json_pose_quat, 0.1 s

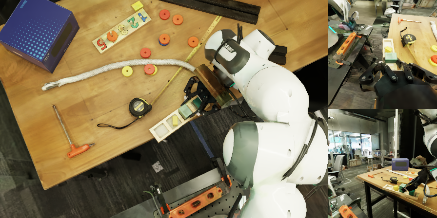R 413 -61 37, -18 75 -64, 97 24 0, 39. Camera 178 119 1277, 21 -9 -97, -39 -92 0
{"arm": {"position": [0.413, -0.061, 0.037], "rotation": [0.333, -0.559, -0.713, -0.262], "gripper": 0.039}}

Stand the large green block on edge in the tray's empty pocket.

{"arm": {"position": [0.415, -0.062, 0.035], "rotation": [0.331, -0.559, -0.715, -0.260], "gripper": 0.000}}
